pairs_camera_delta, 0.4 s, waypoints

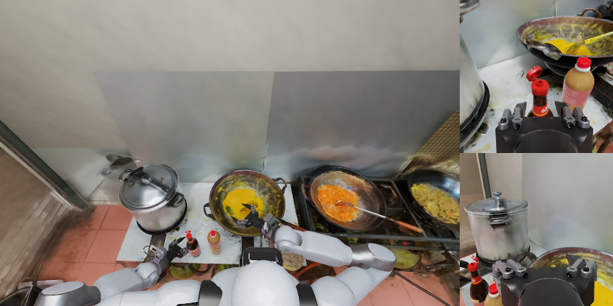R 35 294 1046, -67 -23 70, 69 -54 48, 89. L -230 485 1124, 44 -12 89, 85 37 -37, 54. Camera 1382, -2 -69 -73

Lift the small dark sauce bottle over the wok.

R: position x=+0 y=+0 z=+0 grip=+1 | L: position x=+9 y=-5 z=+21 rotation rx=+0.3 ry=+0.2 rz=-0.2 grip=-39
